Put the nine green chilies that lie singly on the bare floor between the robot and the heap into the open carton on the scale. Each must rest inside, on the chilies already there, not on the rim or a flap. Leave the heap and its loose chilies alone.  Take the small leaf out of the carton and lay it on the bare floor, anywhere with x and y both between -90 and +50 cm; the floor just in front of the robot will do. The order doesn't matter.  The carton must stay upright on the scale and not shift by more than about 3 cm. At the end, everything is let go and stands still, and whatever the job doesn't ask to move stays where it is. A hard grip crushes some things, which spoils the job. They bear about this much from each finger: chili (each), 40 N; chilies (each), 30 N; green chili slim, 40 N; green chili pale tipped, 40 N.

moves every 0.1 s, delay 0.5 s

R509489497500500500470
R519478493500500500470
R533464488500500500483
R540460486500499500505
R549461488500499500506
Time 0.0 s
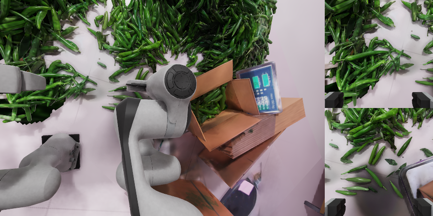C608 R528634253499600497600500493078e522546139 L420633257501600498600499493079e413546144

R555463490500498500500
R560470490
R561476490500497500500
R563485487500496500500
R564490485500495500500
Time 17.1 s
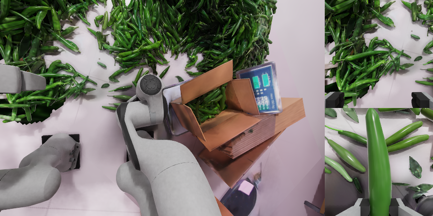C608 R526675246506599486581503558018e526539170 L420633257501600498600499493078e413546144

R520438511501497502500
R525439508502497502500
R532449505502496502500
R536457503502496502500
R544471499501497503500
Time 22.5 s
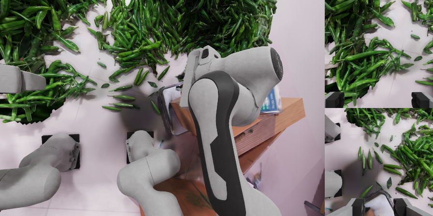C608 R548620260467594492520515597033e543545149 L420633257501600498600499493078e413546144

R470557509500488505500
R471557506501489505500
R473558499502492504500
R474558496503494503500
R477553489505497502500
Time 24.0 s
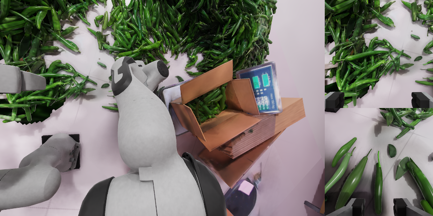C608 R506690259458589484474506597033e512547204 L420633257501600498600499493078e413546144

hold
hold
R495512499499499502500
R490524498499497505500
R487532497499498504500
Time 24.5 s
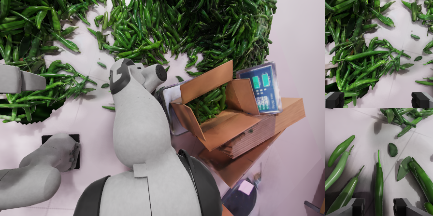C608 R506692259458590486475503597033e510548205 L420633257501600498600499493078e413546144

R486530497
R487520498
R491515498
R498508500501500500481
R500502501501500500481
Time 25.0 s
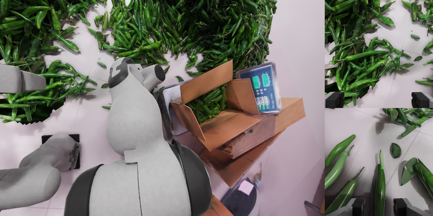C608 R503698257455588483473504596033e507551210 L420633257501600498600499493078e413546144

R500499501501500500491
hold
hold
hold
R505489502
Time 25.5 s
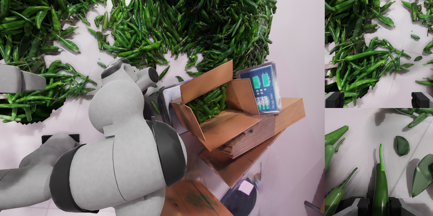C608 R499706256455587483472504596019e501557217 L420633257501600498600499493078e413546144

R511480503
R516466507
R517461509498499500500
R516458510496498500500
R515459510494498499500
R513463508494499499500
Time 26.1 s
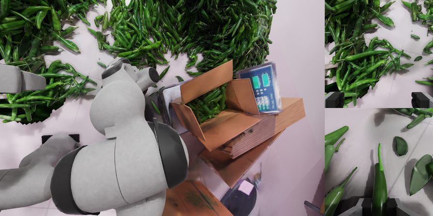C608 R500704257455588484472503596015e503556216 L420633257501600498600499493078e413546144

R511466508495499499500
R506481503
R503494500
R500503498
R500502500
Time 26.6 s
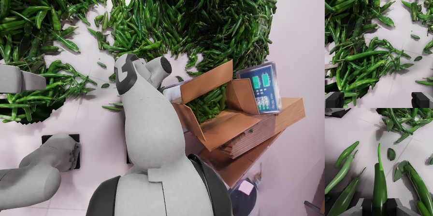C608 R508685262455587479471508595015e515546203 L420633257501600498600499493078e413546144

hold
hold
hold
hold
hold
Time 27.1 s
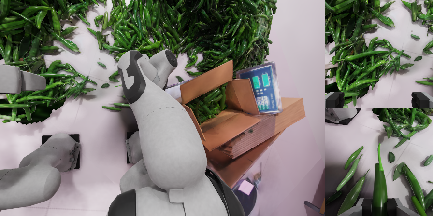C608 R510678263456586476470511595015e520543197 L420633257501600498600499493078e413546144

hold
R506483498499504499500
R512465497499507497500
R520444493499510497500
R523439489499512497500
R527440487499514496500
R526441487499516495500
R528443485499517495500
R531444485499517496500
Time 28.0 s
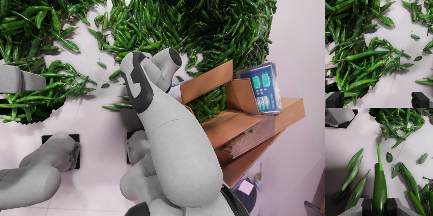C608 R513669263456587478477513597015e526542189 L420633257501600498600499493078e413546144

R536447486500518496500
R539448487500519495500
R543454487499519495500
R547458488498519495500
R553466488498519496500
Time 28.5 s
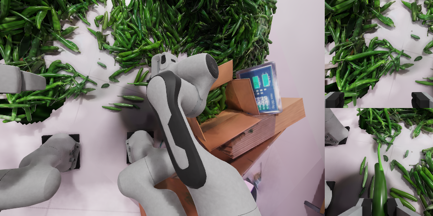C608 R527638257456589489507515599015e541543154 L420633257501600498600499493078e413546144

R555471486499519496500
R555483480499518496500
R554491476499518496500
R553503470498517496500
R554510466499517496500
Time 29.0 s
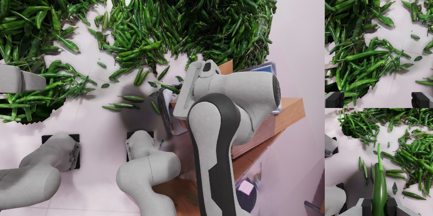C608 R549614251461592502542515589015e538549135 L420633257501600498600499493078e413546144

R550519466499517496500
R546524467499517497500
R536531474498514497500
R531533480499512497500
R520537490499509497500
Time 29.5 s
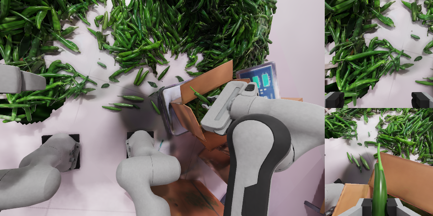C608 R578609239469595511570515570015e531550131 L420633257501600498600499493078e413546144

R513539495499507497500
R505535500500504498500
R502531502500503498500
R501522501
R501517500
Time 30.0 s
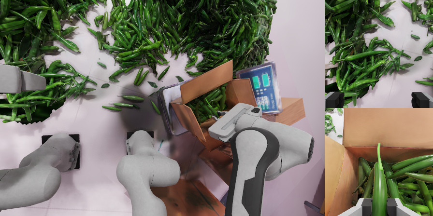C608 R598623224477596516587513548015e528550131 L420633257501600498600499493078e413546144

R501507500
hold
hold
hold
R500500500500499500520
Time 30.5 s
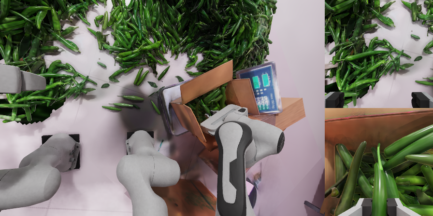C608 R600638224480597516590512542015e530548136 L420633257501600498600499493078e413546144

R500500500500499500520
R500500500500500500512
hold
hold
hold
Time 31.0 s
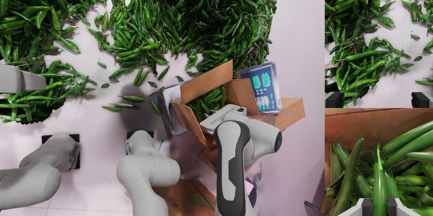C608 R600640224480597516590511543019e530547136 L420633257501600498600499493078e413546144

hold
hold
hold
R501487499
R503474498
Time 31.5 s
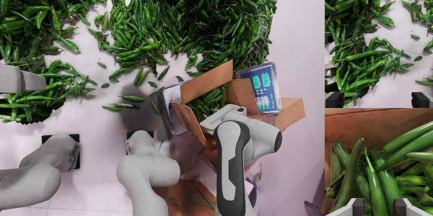C608 R600640224480597516590511543032e530548136 L420633257501600498600499493078e413546144

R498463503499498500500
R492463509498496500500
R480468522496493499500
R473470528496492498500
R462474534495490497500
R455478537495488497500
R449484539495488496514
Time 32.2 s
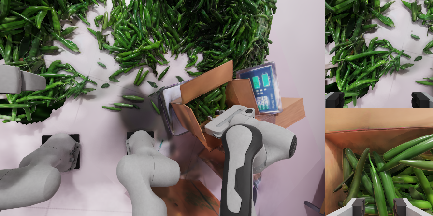C608 R600629224480597516589511545032e529549134 L420633257501600498600499493078e413546144

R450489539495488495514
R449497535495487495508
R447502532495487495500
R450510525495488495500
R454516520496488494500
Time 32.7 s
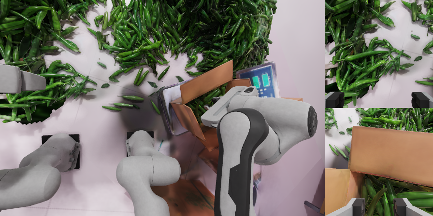C608 R583615241484599505580510560035e530547136 L420633257501600498600499493078e413546144

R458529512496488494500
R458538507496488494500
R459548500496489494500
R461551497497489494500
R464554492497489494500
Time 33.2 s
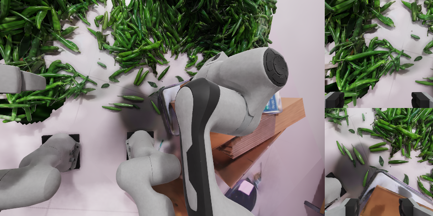C608 R557616257494600493564509576045e531544145 L420633257501600498600499493078e413546144

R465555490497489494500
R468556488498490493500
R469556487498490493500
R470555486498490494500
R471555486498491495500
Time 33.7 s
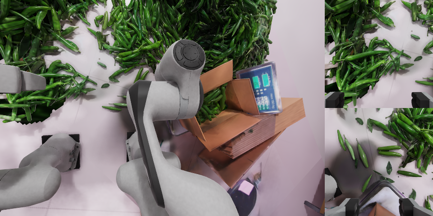C608 R536637258507599486547509588045e530541154 L420633257501600498600499493078e413546144

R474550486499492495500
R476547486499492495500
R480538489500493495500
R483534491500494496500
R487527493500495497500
